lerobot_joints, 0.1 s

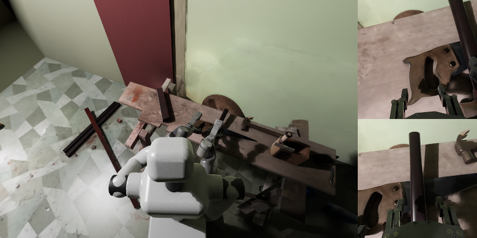R joints -13 -9 -14 -132 22 56 -59, 411 -239 72, 73 -38 -56, -46 -89 0, 57. L joints -35 3 53 -104 -85 61 71, 440 -109 61, 60 -37 -71, -54 -84 -1, 55. Camera -162 -29 1145, 52 3 -85, 4 -100 -1
{"right_j1.pos": -13.3, "right_j2.pos": -9.1, "right_j3.pos": -14.4, "right_j4.pos": -132.4, "right_j5.pos": 21.9, "right_j6.pos": 56.4, "right_j7.pos": -59.1, "right_grip.pos": 79, "left_j1.pos": -34.6, "left_j2.pos": 2.9, "left_j3.pos": 52.6, "left_j4.pos": -104.4, "left_j5.pos": -84.7, "left_j6.pos": 61.3, "left_j7.pos": 71.2, "left_grip.pos": 76}

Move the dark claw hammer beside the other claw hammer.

{"right_j1.pos": -15.4, "right_j2.pos": -6.4, "right_j3.pos": -16.5, "right_j4.pos": -130.5, "right_j5.pos": 25.1, "right_j6.pos": 51.5, "right_j7.pos": -61.9, "right_grip.pos": 78, "left_j1.pos": -37.9, "left_j2.pos": 5.2, "left_j3.pos": 55.8, "left_j4.pos": -104.3, "left_j5.pos": -88.2, "left_j6.pos": 57.6, "left_j7.pos": 71.7, "left_grip.pos": 75}
